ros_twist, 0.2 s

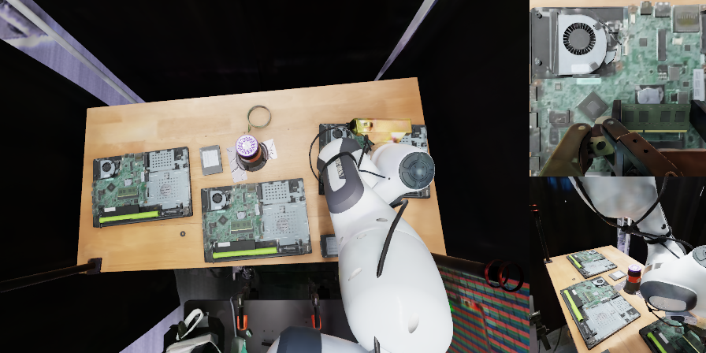R 660 -159 55, 33 3 -94, 8 -100 0, 66. Camera 424 58 861, 16 10 -98, 13 -99 -8

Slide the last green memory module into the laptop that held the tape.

twist: {linear: {x: -0.017, y: -0.001, z: -0.017}, angular: {x: -0.01, y: 0.00, z: 0.01}}
gripper: {position: 0.050}
